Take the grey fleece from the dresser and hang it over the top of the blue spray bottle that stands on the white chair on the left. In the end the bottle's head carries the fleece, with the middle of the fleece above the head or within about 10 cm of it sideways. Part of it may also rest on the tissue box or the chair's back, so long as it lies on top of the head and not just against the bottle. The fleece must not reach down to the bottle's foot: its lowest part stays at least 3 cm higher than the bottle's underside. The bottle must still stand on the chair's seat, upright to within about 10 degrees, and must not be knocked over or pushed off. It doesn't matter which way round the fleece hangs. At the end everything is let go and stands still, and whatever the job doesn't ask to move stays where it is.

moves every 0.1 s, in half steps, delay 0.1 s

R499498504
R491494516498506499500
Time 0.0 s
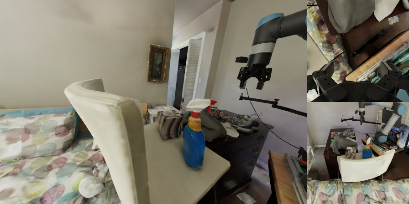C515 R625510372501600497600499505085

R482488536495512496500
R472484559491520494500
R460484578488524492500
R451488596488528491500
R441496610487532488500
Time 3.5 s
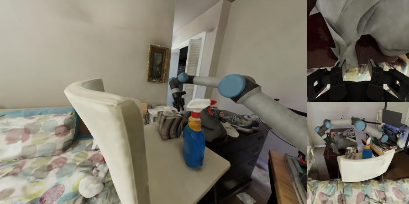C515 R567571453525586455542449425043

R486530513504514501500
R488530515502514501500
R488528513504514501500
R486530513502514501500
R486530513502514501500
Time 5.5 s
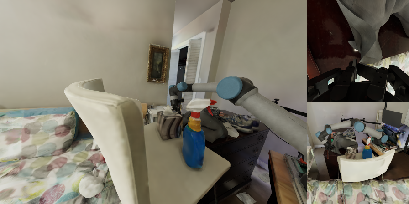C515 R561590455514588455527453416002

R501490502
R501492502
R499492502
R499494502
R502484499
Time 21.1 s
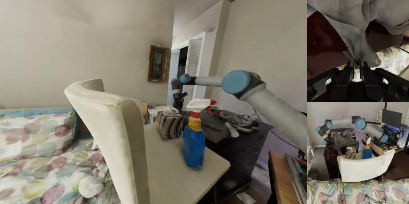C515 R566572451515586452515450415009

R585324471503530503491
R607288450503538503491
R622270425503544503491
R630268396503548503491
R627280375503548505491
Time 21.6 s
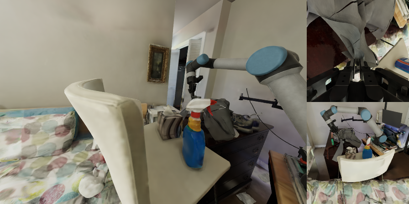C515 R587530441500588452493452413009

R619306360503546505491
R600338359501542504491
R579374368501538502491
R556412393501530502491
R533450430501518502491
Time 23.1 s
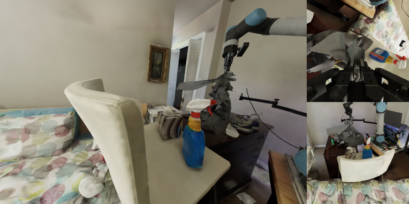C515 R614487405479588458462453421009

hold
hold
hold
hold
hold
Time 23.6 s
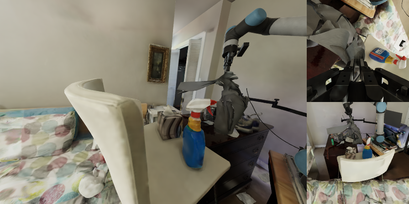C515 R614487405479588458462453421009

hold
hold
hold
hold
hold
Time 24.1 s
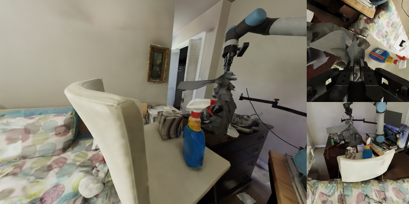C515 R614487405479588458462453421009

hold
hold
hold
hold
hold
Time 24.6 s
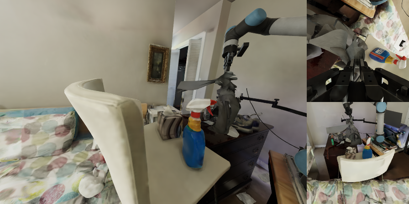C515 R614487405479588458462453421009

hold
hold
hold
hold
hold
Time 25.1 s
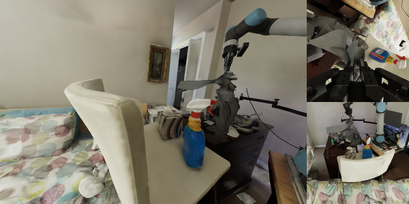C515 R614487405479588458462453421009

hold
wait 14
R501498488
R502496476500502500491
R503494466
R503492466500504500491
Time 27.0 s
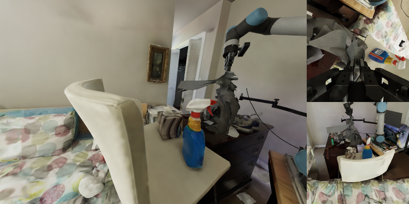C515 R614487403479588458461453421009

R503490466
R503490466501504498491
R504490464502504499491
R504492464502506501491
R504492464
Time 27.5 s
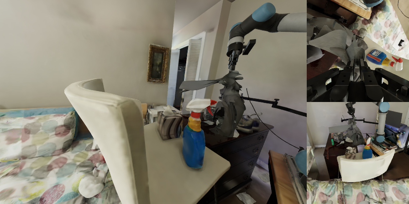C515 R614486395479588458459453422009

R503490466500504500491
R505490466
R504490464500504500491
R504492464502504501491
R504492464
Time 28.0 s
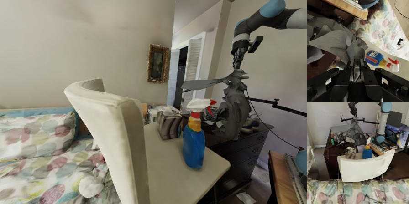C515 R615485388477588458457452423009

R506492464502504501491
R504490464
R504490464502506501491
R503492466
R506492464500506500491
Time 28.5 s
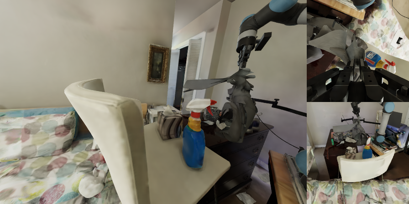C515 R615483381476588459455453424009

R504492464
R504490464500504500491
R503492466
R503492466502504501491
R501492465502504501491
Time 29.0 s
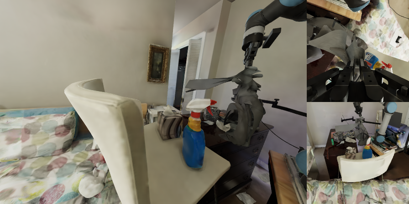C515 R616482373475588460453453426009

R500492463502506501491
R500492463
R502494463500504500491
R501492465
R499494465500504500491
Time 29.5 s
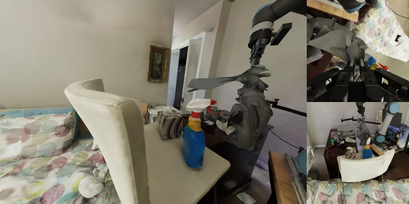C515 R616481366474588461450453427009

R495492464
R495494464502506501491
R495492465
R495494464
R493494465500504500491
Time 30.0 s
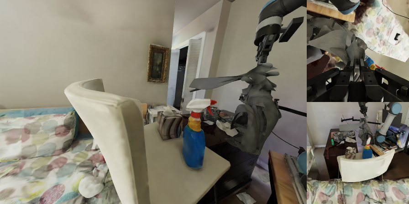C515 R615480359473588462448453429009

R494494463
R492494467
R491494466502504501491
R489496466
R489494466
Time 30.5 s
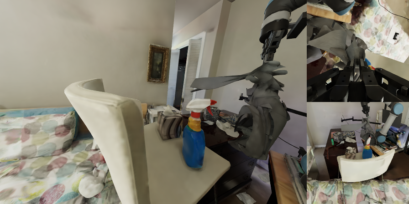C515 R613479352472588462446453430009

R489494466500504500491
R489494466
R489496466502504501491
R488496468502504501491
R486496469
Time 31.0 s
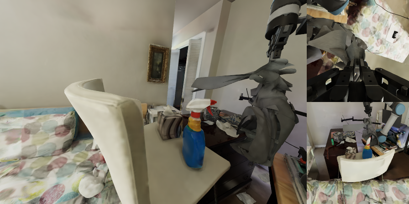C515 R611479345471588463444453432009

R486494469
R484494469502504501491
R486494467
R484496467502504501491
R486496469499504502491
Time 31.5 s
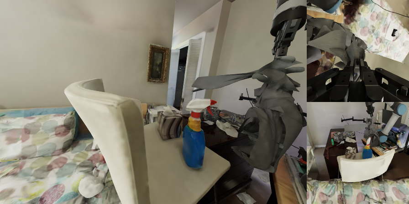C515 R607478338470588464442453433009

R483496471
R483496471502504501491
R481496470502504501491
R483496471
R483496471
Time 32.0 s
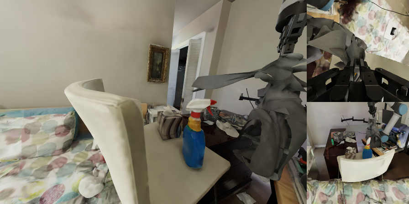C515 R603477332469588465440453435009

R483496471502504501491
R481496470
R481496472
R480498474500502500491
R478498473
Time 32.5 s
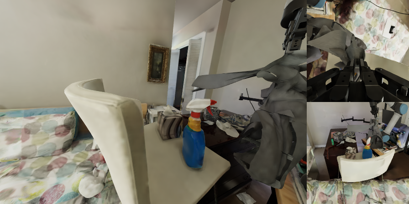C515 R599477326468588466439453436009

R478498475500504500491
R478498475
R478498475501504502491
R478498475
R478498475
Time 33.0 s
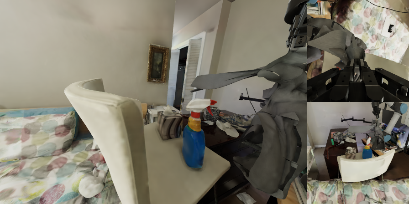C515 R594477320467588467437453438009

R477498477
R475500477
R475500477
R475500477
R477498479
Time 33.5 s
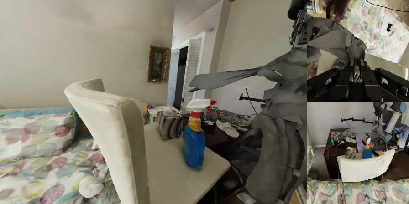C515 R589477315466588467437453438009

R478498482
R485498486
R485498488
R485498488
R485498488
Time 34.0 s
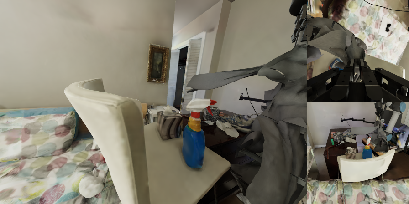C515 R585477311467588467437453438009

R487498488
R488498491
R488498491
R490498491
R491496494
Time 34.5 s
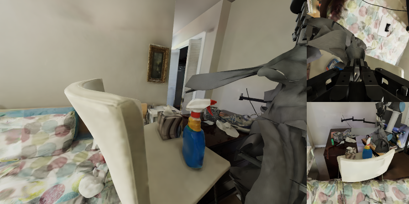C515 R582477308467588467437453438009

R491496494
R491496494
R493496494
R495496496
R495496496
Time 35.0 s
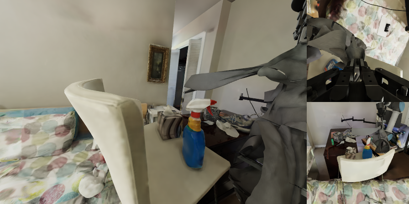C515 R580477307467588467437453438009

R495496496
R495496496
R494496498
R495496496
R495496496
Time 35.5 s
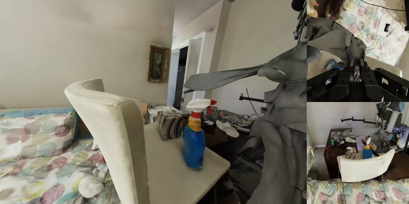C515 R579477306467588467437453438009

R497496497
R496496499
R496496499
R495496496
R495496496
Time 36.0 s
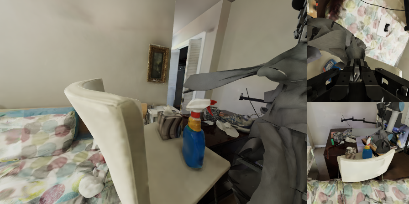C515 R578477305467588467437453438009

R497496497
R498496499
R498494499
R499496502
R499496502
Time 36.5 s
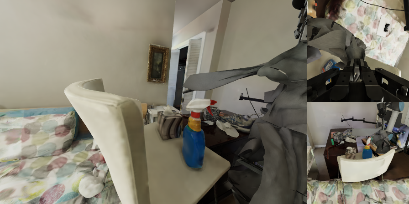C515 R577477304467588467437453438009

hold
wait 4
R492498508500498500491
R485498517500494500491
R477498525500490500491
R480500521498490499491
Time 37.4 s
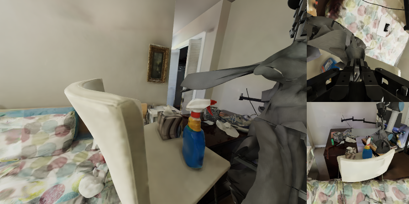C515 R576476306467588467439453436009

R479502523498490499491
R479502523499490498491
R476502527501488498491
R480502521500490500491
R479502523500492500491
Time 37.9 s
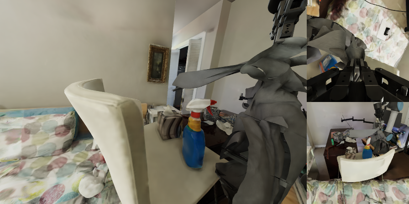C515 R571476311470588464444453431009

R479502523498492499491
R474502526499492498491
R479504523498494499491
R479502523
R479502523
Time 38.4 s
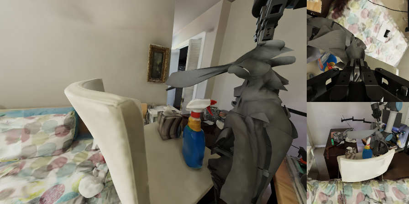C515 R567476316472588462448453428009

R476502527
R477504523
R479502523
R477502523
R476502527
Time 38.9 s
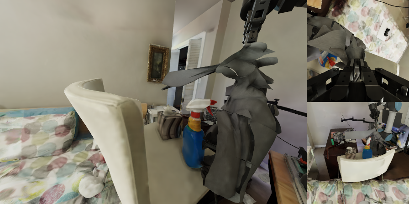C515 R562476321472588462448453428009

R477504525
R479502525
R479502525
R476502527
R479502523
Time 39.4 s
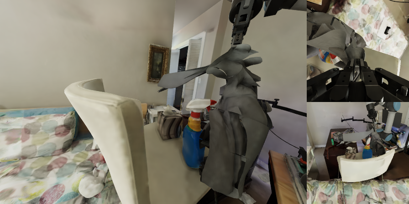C515 R557476326472588462448453428009

R479502525
R481502526
R478502527
R481502524
R481500524
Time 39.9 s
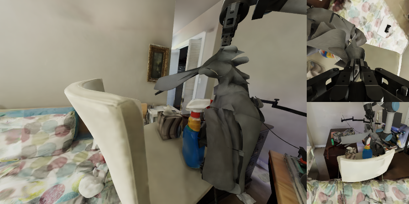C515 R553476331472588462448453428009

R484502522
R486500521
R487502517
R488502515
R488504515
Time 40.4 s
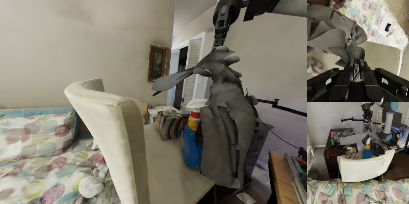C515 R550475335472588462448453428009

R492502512
R492502512
R493502511
R492504512
R493502511
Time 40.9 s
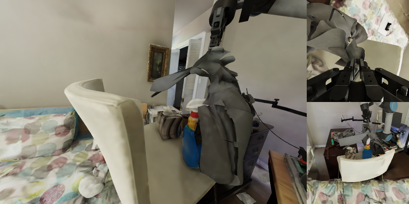C515 R548475338472588462448453428009

R493502511
R494502509
R495504509
R496504507
R496504507
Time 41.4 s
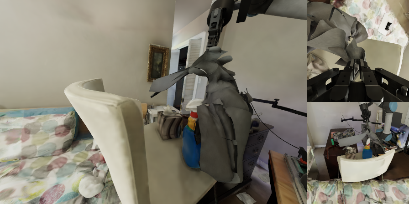C515 R547475339472588462448453428009

R494504507
R496504507
R496502507
R496502507
R494502507
